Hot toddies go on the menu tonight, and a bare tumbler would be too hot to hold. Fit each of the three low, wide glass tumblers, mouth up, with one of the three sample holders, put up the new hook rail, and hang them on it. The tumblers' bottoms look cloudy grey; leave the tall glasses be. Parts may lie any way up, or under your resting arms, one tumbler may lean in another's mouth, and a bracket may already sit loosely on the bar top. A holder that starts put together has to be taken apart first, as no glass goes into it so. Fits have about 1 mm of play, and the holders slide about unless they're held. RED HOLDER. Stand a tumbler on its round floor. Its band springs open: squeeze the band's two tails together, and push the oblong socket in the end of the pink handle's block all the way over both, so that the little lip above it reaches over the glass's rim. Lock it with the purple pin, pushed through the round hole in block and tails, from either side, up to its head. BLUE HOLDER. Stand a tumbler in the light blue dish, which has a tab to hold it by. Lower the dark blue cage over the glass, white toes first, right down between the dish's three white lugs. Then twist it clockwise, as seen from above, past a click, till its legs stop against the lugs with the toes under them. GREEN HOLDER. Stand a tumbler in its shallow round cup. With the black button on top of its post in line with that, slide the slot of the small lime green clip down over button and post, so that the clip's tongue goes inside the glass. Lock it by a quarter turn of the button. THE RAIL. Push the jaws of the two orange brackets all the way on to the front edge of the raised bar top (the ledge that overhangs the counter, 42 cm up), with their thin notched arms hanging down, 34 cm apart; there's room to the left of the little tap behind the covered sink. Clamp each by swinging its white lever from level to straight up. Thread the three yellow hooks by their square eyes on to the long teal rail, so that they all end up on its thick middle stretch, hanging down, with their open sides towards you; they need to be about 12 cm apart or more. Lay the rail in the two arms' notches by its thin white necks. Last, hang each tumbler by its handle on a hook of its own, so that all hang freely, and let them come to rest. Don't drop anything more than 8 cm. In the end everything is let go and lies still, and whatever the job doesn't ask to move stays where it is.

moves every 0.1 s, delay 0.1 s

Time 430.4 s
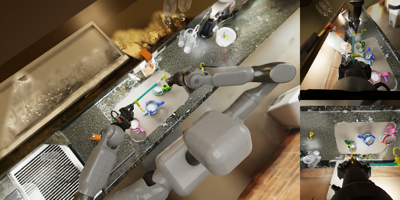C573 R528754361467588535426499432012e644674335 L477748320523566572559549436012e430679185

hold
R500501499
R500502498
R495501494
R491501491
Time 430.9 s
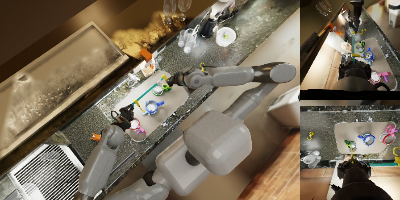C573 R527754360467588535426498433012e643672335 L477748320523566572559549436012e430679185

R494501493
R494501492
R490501488
R491500488
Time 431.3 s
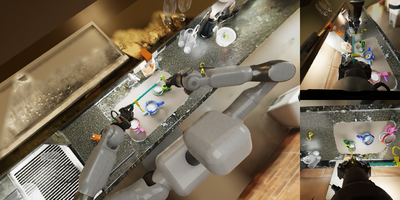C573 R525754360468587537425500434012e640668335 L476749320522566572559549436012e430679185

R490500486 L503498500
R487500483 L504497500
R486500482498498502490 L505497501
R493501491 L502499500
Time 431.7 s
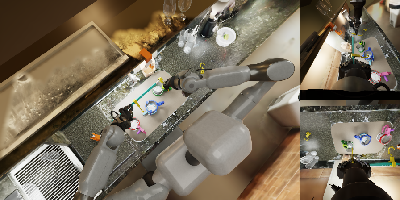C573 R522754355467587535425498433012e636664335 L476748320522566572559549436012e430679185

R494501492
R494501492
R494501494
R495501494
